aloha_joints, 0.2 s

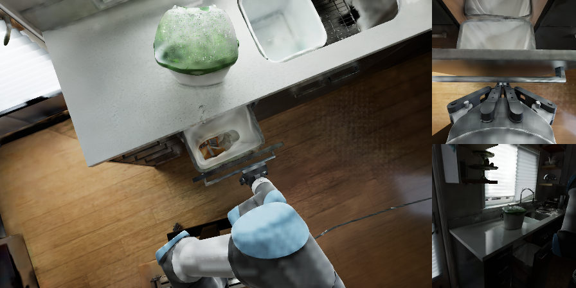R joints -252 -53 145 -186 -65 -80, 336 -273 -96, 42 6 -90, 14 -99 0, 1. Camera 360 -129 919, 12 -3 -99, -25 -97 0
[-4.406, -0.921, 2.524, -3.246, -1.139, -1.389, 0.01]

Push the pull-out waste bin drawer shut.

[-4.348, -0.897, 2.488, -3.266, -1.114, -1.329, 0.00]
